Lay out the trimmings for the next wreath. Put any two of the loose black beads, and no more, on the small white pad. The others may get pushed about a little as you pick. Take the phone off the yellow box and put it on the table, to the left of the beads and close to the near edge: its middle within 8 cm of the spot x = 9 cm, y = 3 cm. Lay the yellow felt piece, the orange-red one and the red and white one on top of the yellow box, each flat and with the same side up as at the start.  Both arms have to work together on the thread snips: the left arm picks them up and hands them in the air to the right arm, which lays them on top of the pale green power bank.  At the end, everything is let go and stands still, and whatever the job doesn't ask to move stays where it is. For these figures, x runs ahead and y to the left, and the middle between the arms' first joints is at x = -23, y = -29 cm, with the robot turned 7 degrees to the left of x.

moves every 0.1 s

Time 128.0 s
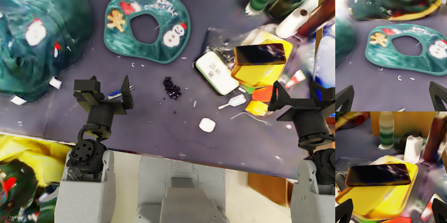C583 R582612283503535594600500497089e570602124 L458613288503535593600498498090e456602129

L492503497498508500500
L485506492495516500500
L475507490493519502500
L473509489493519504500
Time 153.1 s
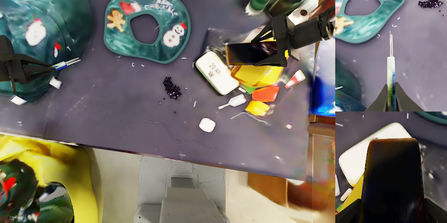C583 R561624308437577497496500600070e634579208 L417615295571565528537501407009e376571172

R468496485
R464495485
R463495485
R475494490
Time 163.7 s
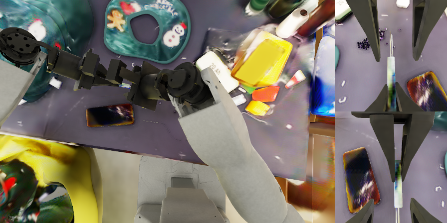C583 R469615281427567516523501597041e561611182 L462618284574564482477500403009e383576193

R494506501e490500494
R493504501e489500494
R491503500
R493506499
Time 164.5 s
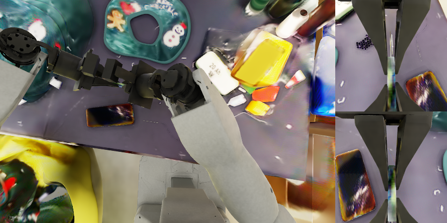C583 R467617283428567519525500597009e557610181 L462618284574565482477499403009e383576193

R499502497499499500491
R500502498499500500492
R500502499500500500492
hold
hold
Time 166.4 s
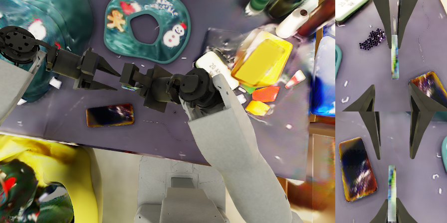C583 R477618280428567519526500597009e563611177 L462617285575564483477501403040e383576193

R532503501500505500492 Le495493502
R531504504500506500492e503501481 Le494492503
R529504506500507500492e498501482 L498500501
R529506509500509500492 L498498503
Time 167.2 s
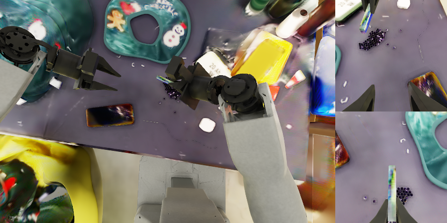C583 R501622287434567534546500589009e565612167 L462617285575564483477500403040e382574194

R528503512500510500492e491499489
R526504510499510501492e489499489 Le496495502
R525504511500510501492 Le496495502
R525504511500509500492
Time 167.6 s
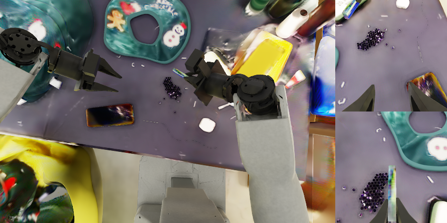C583 R512624291439567543557500582009e563611164 L462618284574564482477500403040e381573194

R526504511500509500492
R528504512500510500492
R527503512500510501492
R526505510499510501492
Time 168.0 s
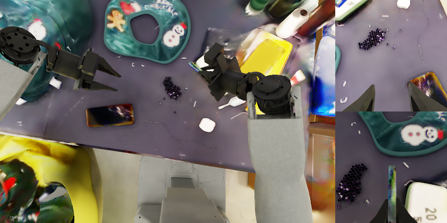C583 R524625296446567551568500573009e561611163 L462617285575564483477500403040e381573194

R526505511499510501492
R525508511499509501492
R524511511500509501492
R514509506500505500492
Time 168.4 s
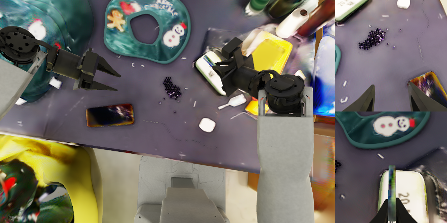C583 R535628301453567558577500564009e559611163 L462617285575564483477500403040e381573194

R508513502499503501492
R507516502500502501492
R506517503500502500492e505500498
R505512501e508501498
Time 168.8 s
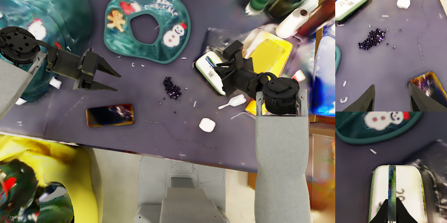C583 R536633302453566559579501562009e558611162 L462617285575564483477500403040e381573195

R504510500 Le497496501
R503510500 Le497496501
R501509499
R501509499
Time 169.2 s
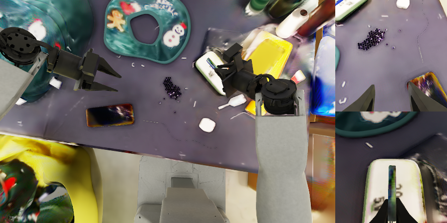C583 R537636302454567559579500562009e560611162 L462618285575564482477500403040e380572195

R500508499e508500498
R500509500e509501499
R503509500
R502506500
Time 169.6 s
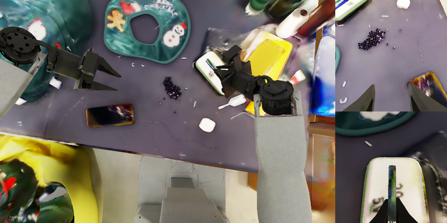C583 R537638302453566559579500562009e561611162 L462617285575564483477500403040e380572195

R501505499
R502504499
R502504499
R502504499
R501504499
R501503499
R501503499
R501503499
R501503499
R501503499
R500502499
R500502499
R501502499
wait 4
R500501500500501500524
R500501499499501500524
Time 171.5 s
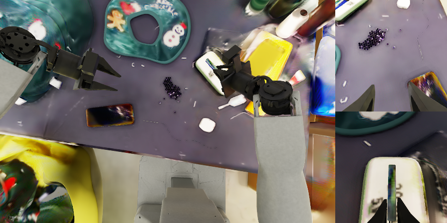C583 R538639303455566560580499561020e561611161 L462617285575564483477500403040e380572195

R500500499500500500519
R498499498
R498498498
R498499498
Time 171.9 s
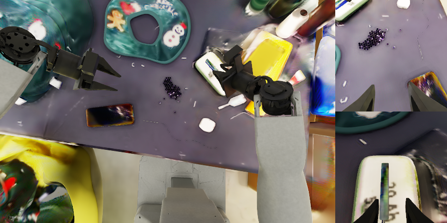C583 R538639303455566560580499560030e561611161 L462617285575564483477500403040e380572195

R498499499
R500489499
R501479498
R503466498
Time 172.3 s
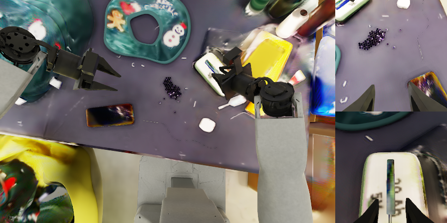C583 R538638300454568557579503561030e561611161 L462617285575564483477500403040e380572195

R505456501
R506455503504501500540
R505459504503500500540
R503473505503500500540
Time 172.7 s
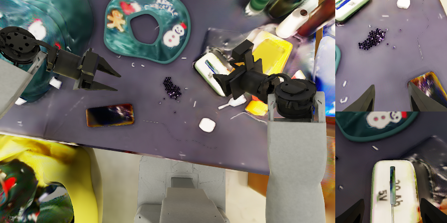C583 R539626298454568557579503561069e564611160 L462617285575564483477500403040e380572195

R503484507504500500526
R502490506503500500514
R501491505503500500505
R501492506
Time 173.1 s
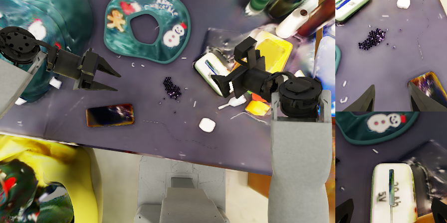C583 R539624298454567558579502561088e565611161 L462617285575564483477500403040e380572195

R500491506
R500493504
R501495503
R500497502
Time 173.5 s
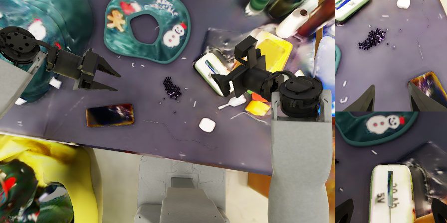C583 R539623299454567558579501561088e565611161 L462617285575564483477500403040e380572195

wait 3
Re500500500
R501499500501502500500e500500497
R502499500502504500500e500499493
R503500499503505501500e500499488
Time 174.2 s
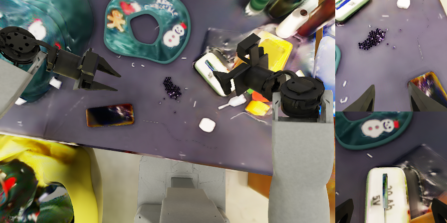C583 R541622300457565562582499558088e565611160 L462617285575564483477500403040e380572195

R503501497504507501500e500498484
R504501495505509501500e500498480
R505500493505510501500e500497477
R507501492505512502500e499496475
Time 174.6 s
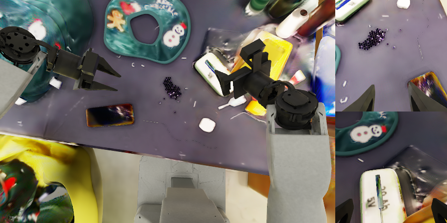C583 R543621300465559573589496545088e564610153 L462617285575564483477500403040e380572195

R510501491505514502500e499496474
R512501488504515503500e499495472
R514501485503516503500e500494471
R517502483502517503500e500493471
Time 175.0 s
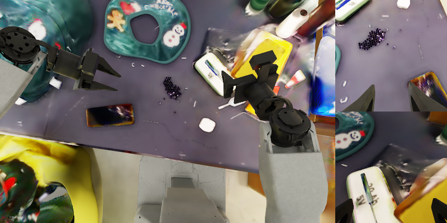C583 R549620296482553583597497524088e564608143 L462617285575564483477500403040e380572195

R518504479501518503500e500492470
R520506476500519502500e499491470
R522508473499519502500e499490470
R522509471497519503500e500490472
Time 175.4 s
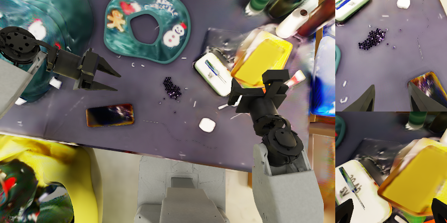C583 R558622287504552585600500496088e563605133 L462617285575564483477500403040e380572195

R522510468496519503500e500490473
R519510467495517502500e500489475
R518510466495516502500e500489476
R517511467494515502500e500490478
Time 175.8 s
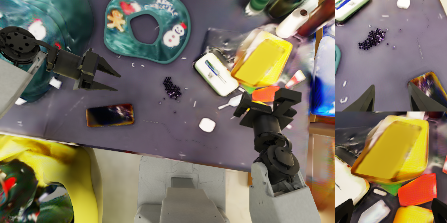C583 R566625274523558578596502471088e563602124 L462617285575564483477500403040e380572195

R515510469494514501500e500491481
R511509472494512501500e500492484
R508508477495509501500e500493487
R506506482497506501500e500494490
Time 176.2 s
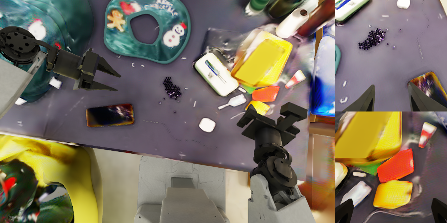C583 R570628264533563570590501457088e562599119 L462617285575564483477500403040e380572195

R504503488498504500500e501496493
R501502494e501498497
R499501498
hold
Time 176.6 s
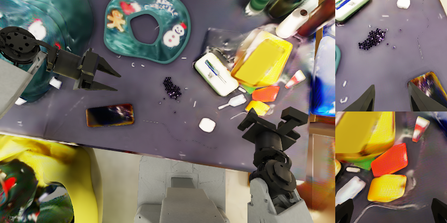C583 R571629262535564568589500454088e564598117 L462617285575564483477500403040e380572195

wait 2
R501503502500493500500
R502506504500486500500
R506507504500482499500
R510506503500483498500
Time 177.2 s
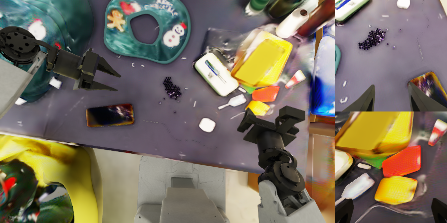C583 R570631264520564574596502472088e575598117 L462617285575564483477500403040e380572195

R507504501499490498500
R505505501499490498500
R502506502500488500500
R502505502500489500500
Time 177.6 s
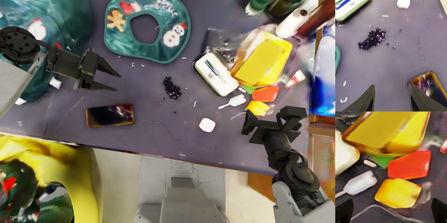C583 R570632265508564577599502488088e589596117 L462617285575564483477500403040e380572195

R506505502499489498500
R506506503500488499500
R504506502500489499500
R507503501500495498500e524494506
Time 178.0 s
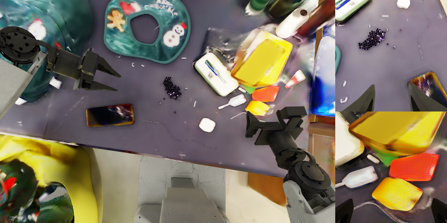C583 R572634265498564577600501502088e602593119 L462617285575564483477500403040e380572195

R504501501
hold
hold
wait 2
R500506506
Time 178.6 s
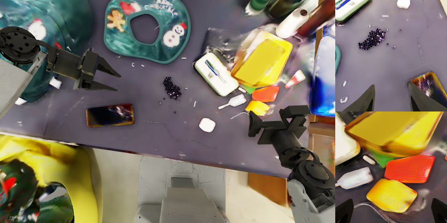C583 R573634266498564577600500503088e604593120 L462617285575564483477500403040e380572195

R499513512
R499516514
R499514512
R499511509
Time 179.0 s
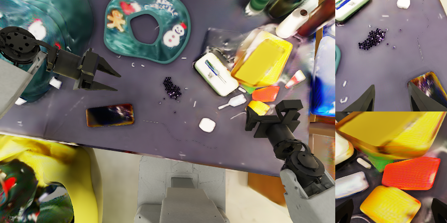C583 R573639270498564577600500502088e603595124 L462617285575564483477500403040e380572195

R499507505
R500506502
R500507501
R500509500
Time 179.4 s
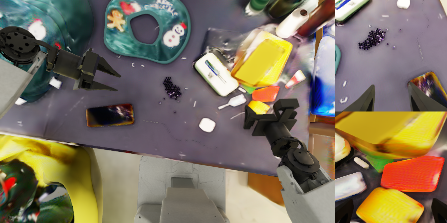C583 R573642271498564577600500502088e603596126 L462617285575564483477500403040e380572195

R499509500
R499508501
R499507501
R500504501500501500481
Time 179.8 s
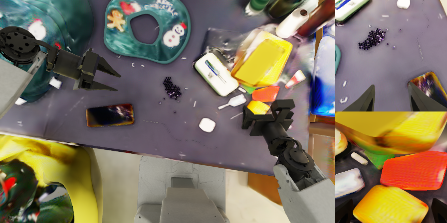C583 R573645272498564577600501502085e603596126 L462617285575564483477500403040e380572195

R500501501500501500481
R499500500500500500489
R500500500500500499491
R501500500500500499491
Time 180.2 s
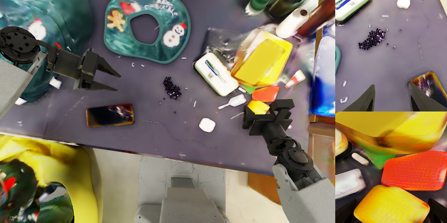C583 R573645272498564577600501501079e602597126 L462617285575564483477500403040e380572195

R500500500500500500491
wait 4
R500487499
R500475498
R499459500
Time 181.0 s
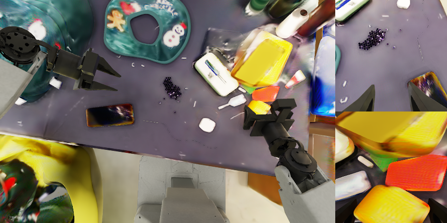C583 R572640271498565576600501502079e602597126 L462617285575564483477500403040e380572195

R501450503
R504463515
R503479525e509507526
R505493531e512509533
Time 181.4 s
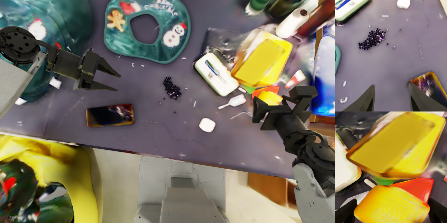C583 R573627277498564577600502501079e603598131 L462617285575564483477500403040e380572195

R508496532
R508499531
R505500530
R505500530e511504532
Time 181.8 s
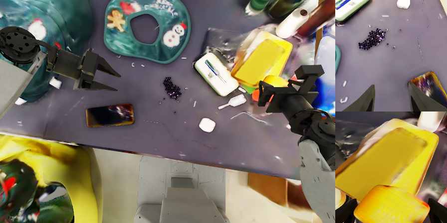C583 R577627289499564577600501500079e606601142 L462617285575564483477500403040e380572195

R504499530e514502533
R505499530
R509498531
R508498531
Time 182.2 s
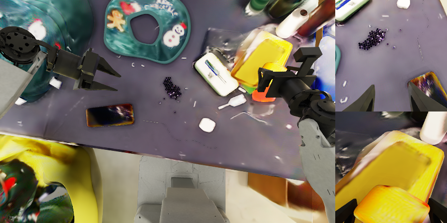C583 R579627299499564577600501501079e609602154 L462617285575564483477500403040e380572195

R506499531e512498532
R506499531e515496533
R507498531
R509497531
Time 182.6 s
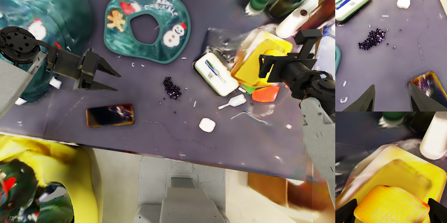C583 R581628310498565576600501502079e613602165 L462617285575564483477500403040e380572195

R508498531
R504498520e511494521
R503502517e513493519
R502506515
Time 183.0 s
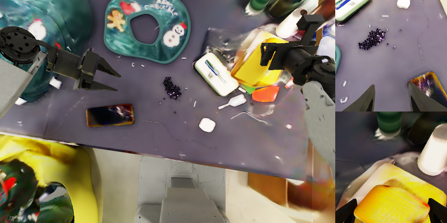C583 R582628318497564577600501502079e615601173 L462617285575564483477500403040e380572195

R507506517
R505502511
R502503506e509495507
R501507503e510494505
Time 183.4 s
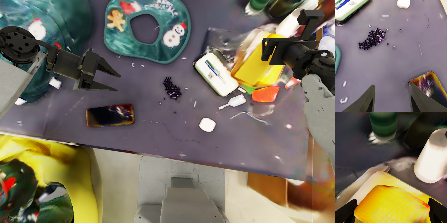C583 R583630322498564577600502501079e616600177 L462617285575564483477500403040e380572195

R500509501
R504508502
R502507502
R502507502
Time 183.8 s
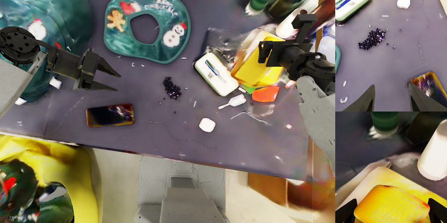C583 R583633322498564577600501501079e618599178 L462617285575564483477500403040e380572195

R502506502e507496504
R502503501e507496503
hold
hold
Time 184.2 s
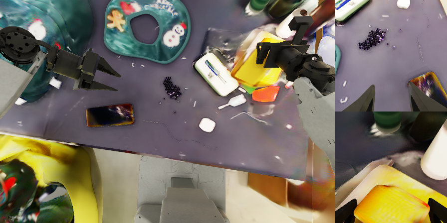C583 R582635322497564577600501502079e619598178 L462617285575564483477500403040e380572195

hold
hold
R501500500500500500514
R500500500500500500511
R500500500500500500509
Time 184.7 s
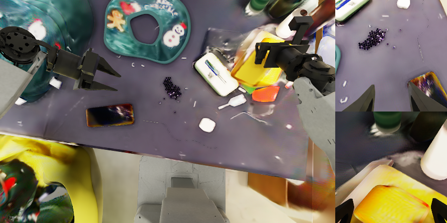C583 R582635322497564577600501502088e619598178 L462617285575564483477500403040e380572195

hold
hold
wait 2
R500488498
R501476496
